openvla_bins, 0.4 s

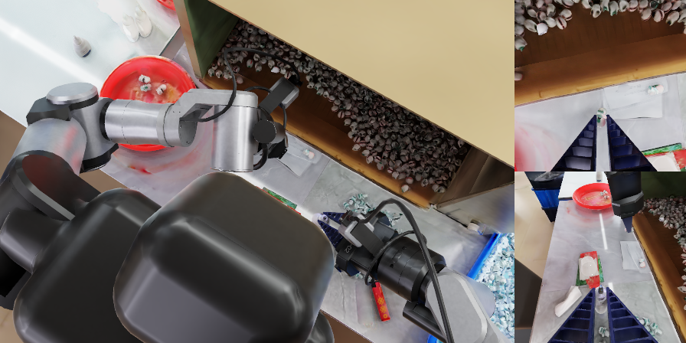R 123 87 1024, -67 -38 64, 60 -79 15, 16. L 20 -76 1120, 23 -8 97, 76 64 -13, 15. Camera 1139, 0 -18 -98

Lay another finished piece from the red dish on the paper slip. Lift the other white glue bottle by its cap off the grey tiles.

128 128 128 128 128 128 23 161 141 152 128 127 126 20
